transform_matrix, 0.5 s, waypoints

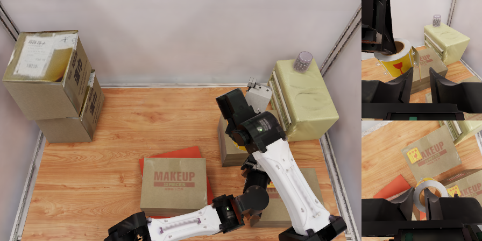R 382 -175 295, 63 -25 -74, -40 -92 -3, 22. L 323 -231 263, 95 -30 5, -30 -95 -5, 33. Camera -6 -5 1027, 49 1 -87, 0 -100 -1
right matrix: 0.667 -0.400 0.628 0.382 -0.314 -0.916 -0.250 -0.175 0.676 -0.030 -0.737 0.295; gripper: 0.022
left matrix: -0.059 -0.298 0.953 0.323 -0.033 -0.953 -0.301 -0.231 0.998 -0.049 0.047 0.263; gripper: 0.033

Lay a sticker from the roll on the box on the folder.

right gripper: 0.000
left matrix: -0.060 -0.302 0.951 0.323 -0.033 -0.952 -0.304 -0.231 0.998 -0.049 0.047 0.263; gripper: 0.004
